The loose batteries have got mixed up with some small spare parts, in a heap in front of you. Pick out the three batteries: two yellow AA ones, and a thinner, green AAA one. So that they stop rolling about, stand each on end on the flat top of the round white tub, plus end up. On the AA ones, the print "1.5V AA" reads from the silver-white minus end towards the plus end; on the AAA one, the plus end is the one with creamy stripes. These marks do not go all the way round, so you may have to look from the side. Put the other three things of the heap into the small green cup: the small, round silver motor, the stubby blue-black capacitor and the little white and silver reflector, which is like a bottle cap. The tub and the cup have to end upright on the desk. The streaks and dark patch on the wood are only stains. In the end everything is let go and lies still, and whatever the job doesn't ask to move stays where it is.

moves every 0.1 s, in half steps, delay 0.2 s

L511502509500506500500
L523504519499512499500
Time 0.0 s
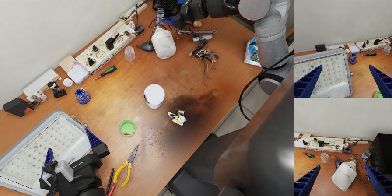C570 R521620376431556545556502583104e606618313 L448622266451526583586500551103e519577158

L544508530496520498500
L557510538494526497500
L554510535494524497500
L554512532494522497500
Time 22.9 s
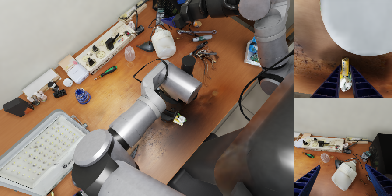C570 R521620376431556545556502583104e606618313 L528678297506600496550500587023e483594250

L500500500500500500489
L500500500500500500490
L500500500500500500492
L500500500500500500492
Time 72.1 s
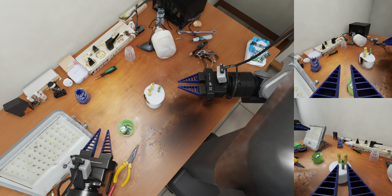C570 R529645317400504504504500600020e643594339 L470633274514515598599500486023e471558184

done
